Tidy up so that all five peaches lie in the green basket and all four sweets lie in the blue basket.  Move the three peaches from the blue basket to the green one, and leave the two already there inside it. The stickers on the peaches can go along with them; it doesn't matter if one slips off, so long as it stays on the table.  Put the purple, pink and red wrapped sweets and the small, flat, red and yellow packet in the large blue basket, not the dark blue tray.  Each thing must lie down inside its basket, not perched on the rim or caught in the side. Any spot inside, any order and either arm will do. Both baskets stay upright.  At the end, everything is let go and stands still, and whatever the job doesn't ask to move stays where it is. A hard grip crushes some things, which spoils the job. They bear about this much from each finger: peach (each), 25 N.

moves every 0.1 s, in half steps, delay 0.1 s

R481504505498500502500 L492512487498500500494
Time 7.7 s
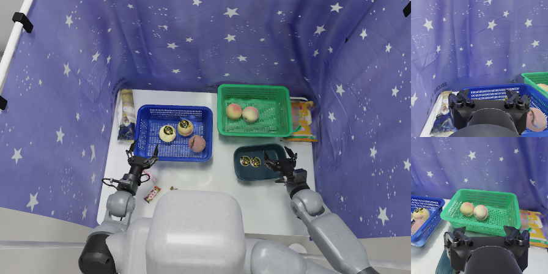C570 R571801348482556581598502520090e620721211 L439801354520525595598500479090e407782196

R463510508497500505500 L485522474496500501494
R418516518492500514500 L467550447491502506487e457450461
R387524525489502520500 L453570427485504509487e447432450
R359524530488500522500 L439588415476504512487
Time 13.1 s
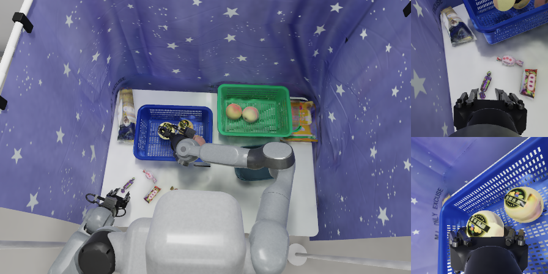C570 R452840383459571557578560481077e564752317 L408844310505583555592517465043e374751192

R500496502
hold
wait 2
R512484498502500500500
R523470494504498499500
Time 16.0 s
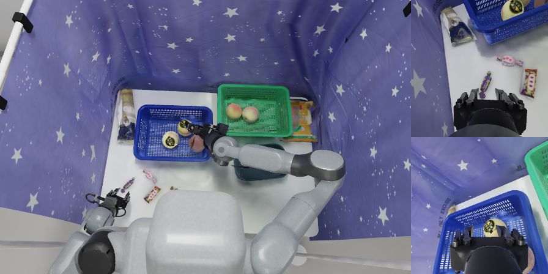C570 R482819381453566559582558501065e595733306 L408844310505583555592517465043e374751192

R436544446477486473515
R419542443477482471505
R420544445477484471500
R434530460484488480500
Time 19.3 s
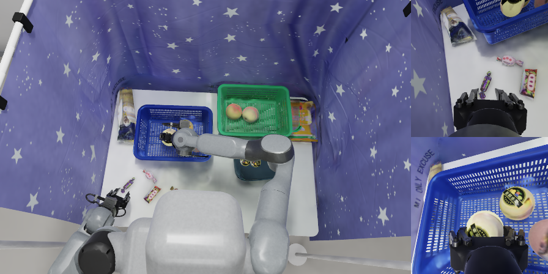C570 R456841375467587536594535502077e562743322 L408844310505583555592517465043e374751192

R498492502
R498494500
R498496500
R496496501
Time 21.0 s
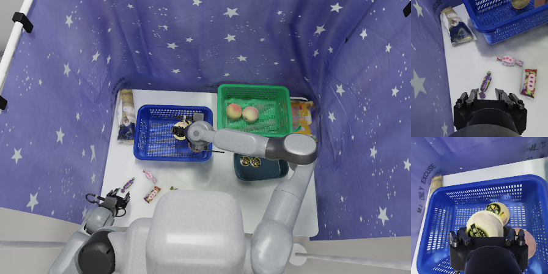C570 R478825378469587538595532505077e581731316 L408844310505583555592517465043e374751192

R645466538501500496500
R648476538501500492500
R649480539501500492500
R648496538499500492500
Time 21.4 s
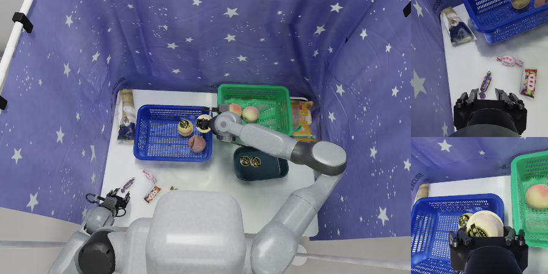C570 R501820384471588538595529507077e595725308 L408844310505583555592517465043e374751192

R651508541497502492500
R640542533495502493500
R629568529492502491500
R598598514490500491500e491504510
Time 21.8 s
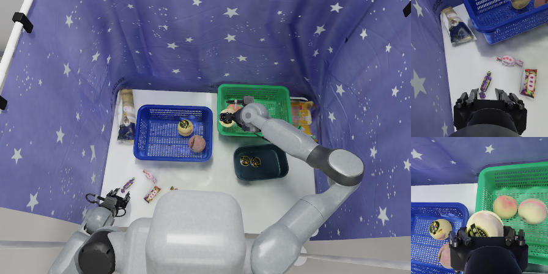C570 R530825392475590535597523508077e602722301 L408844310505583555592517465043e374751192

R570612508491500493500e477508522
R541598501495500495500
R522578500
R507560495
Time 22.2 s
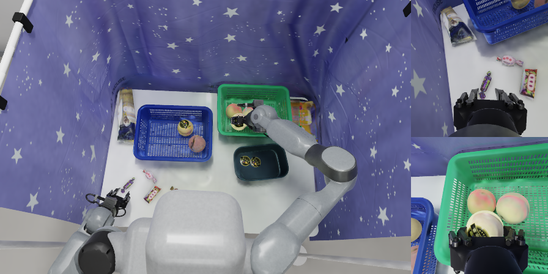C570 R540843393478592533597521507077e600725303 L408844310505583555592517465043e374751192

R505548495e481504518
R502534498e483496517
R502522498
R498510502500500500514
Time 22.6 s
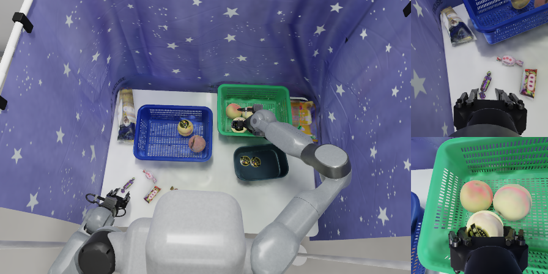C570 R541850393478592532598521507077e598726305 L408844310505583555592517465043e374751192

R498506500500500500514
R500506498498500500510
R499506496e493492507
R499506496e495492507
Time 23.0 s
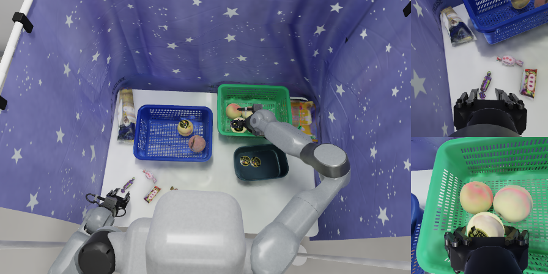C570 R541850393478592532597521507089e597726306 L408844310505583555592517465043e374751192

R500504498
hold
hold
hold
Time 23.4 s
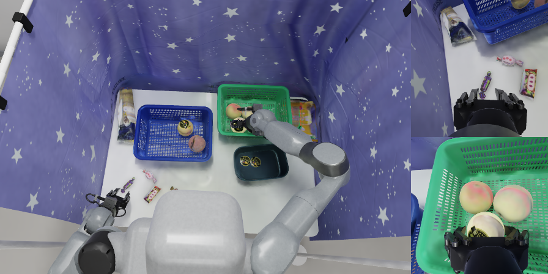C570 R541851393478592532598521507089e597725306 L408844310505583555592517465043e374751192

R501502496
R502502498
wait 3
R505480493
R510462486
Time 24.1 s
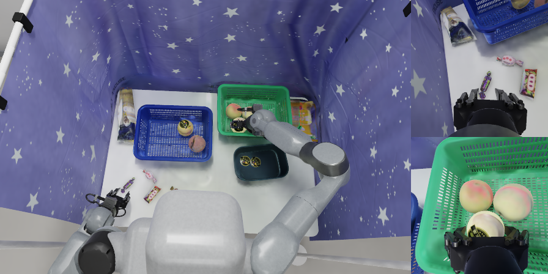C570 R541850392478592531597521507089e599724304 L408844310505583555592517465043e374751192

R532424472504490501500
R548398459508482501500
R539396455514472500500e564426424
R514408453516462499500e549432431
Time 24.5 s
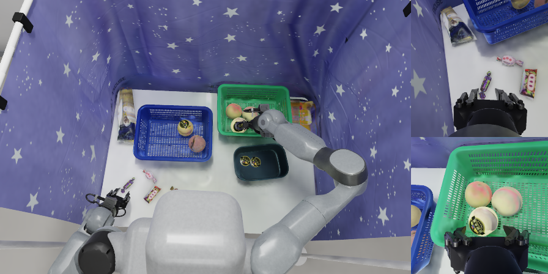C570 R546833385473591533596521521089e606716296 L408844310505583555592517465043e374751192

R453428453519446495500
R406442459525436490500
R369462457524426484500
R365476460521422478500e444444562
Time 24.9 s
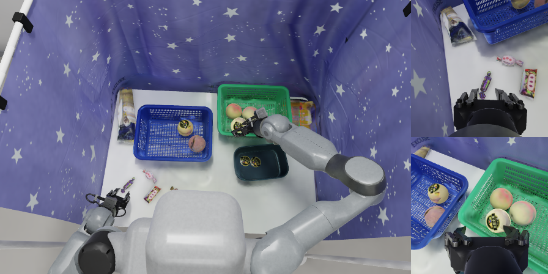C570 R532822377466588533578507562089e607706294 L408844310505583555592517465043e374751192

R366494462516420473500e412434588
R372506463513420467500
R374530463504424467500
R378548460500426465500e335462603
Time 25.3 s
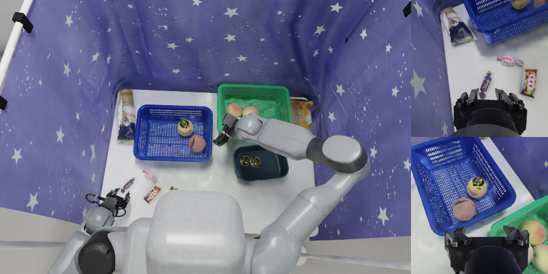C570 R507823369469592522534489593089e590697308 L408844310505583555592517465043e374751192

R408546471500448474500e355470578
R435534477499466482500
R472516493499484492500
R489508498500494498500
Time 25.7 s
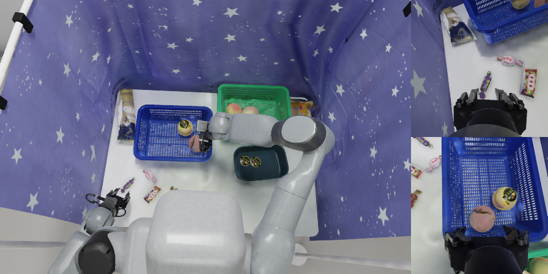C570 R494829365476596514508488599089e571693320 L408844310505583555592517465043e374751192

R500504500
hold
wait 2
R494524503
R489544506
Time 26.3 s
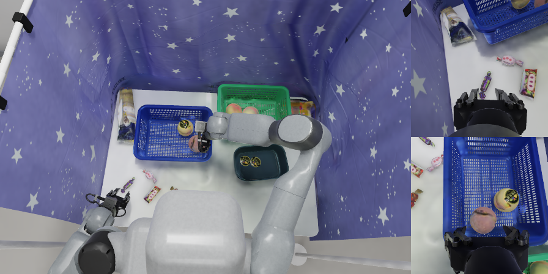C570 R493831365476596514506487599089e568695321 L408844310505583555592517465043e374751192

R483574505
R479592508
R480584503e459560523
R484566503
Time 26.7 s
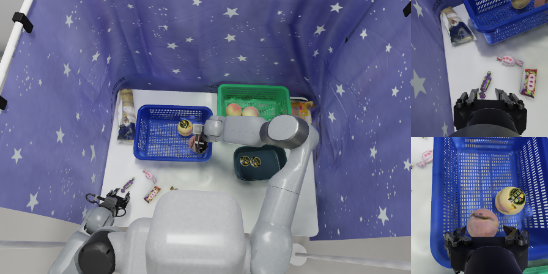C570 R490846367476596514506488599089e563704325 L408844310505583555592517465043e374751192

R489542504
R492532501
R496516501500500500494
R498508500500500500494
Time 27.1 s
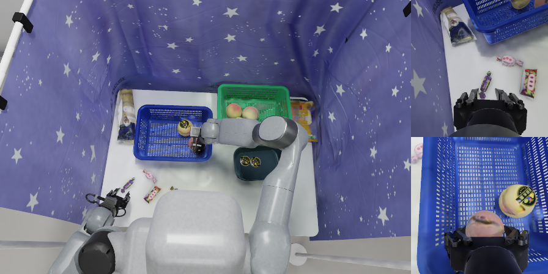C570 R488852367476596513506488599088e559709327 L408844310505583555592517465043e374751192

R500502502500500500487
R500502500500500500487
R500502500500500500487e510510498
R500502500500500500487e510512498
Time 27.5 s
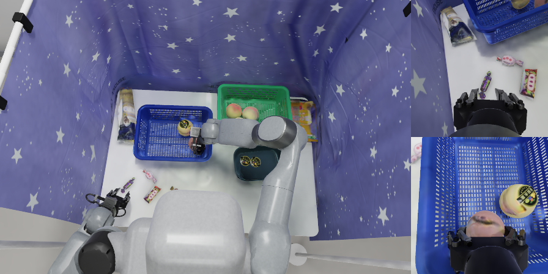C570 R488853368476596514506487599078e559710327 L408844310505583555592517465043e374751192

R500480500500502500487
R500458500500500500487
R498436502500500500494
R499426508502500500494
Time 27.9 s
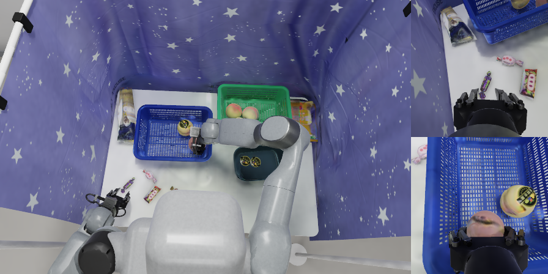C570 R488847367477596513506489599077e561707326 L408844310505583555592517465043e374751192

R497450507502500500494
R497476505500500502504
R498494500
R498494502
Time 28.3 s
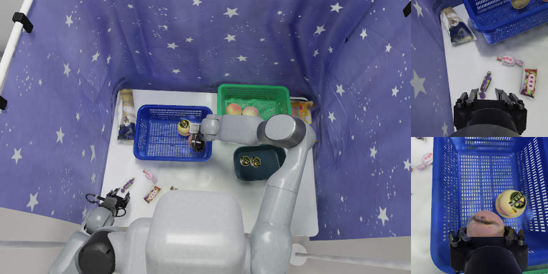C570 R488842367477596513506488599077e562703325 L408844310505583555592517465043e374751192

R498496502
R498496502
R500496502
hold
hold
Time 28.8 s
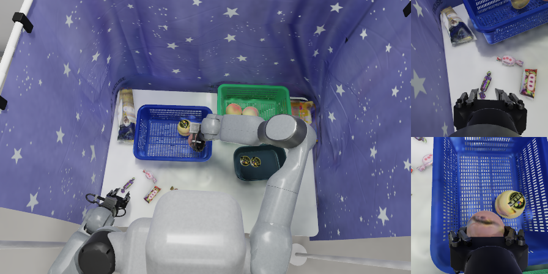C570 R488841367476596513506488599077e563702325 L408844310505583555592517465043e374751192

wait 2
R502482510
R503466520502502500500
R510430545504508499500
R514404558502512500500
R546408577504516501500
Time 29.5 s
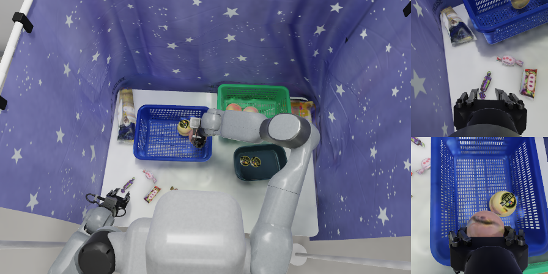C570 R489833371477597513509489599077e564698323 L408844310505583555592517465043e374751192

R578424588506518501500e522444476
R611458580504522501500e529462477
R623478576504522499500
R631498567502524500500
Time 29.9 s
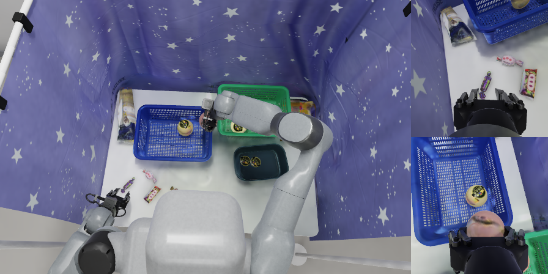C570 R507820388479596518523487596077e570689319 L408844310505583555592517465043e374751192

R633504565504524499500
R634512560504526499500
R633518556502526500500
R633522554502524502500e524524496
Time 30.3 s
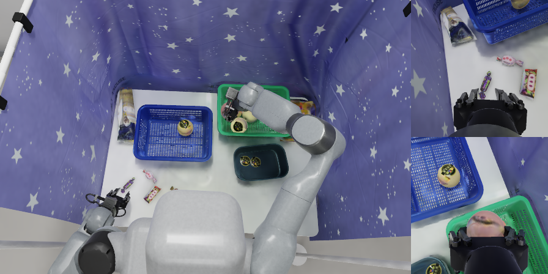C570 R532821400482596524538485591077e577692316 L408844310505583555592517465043e374751192

R633524556502526502500e518528499
R635530554502526498500
R631534555502524498500
R623548552500522500500
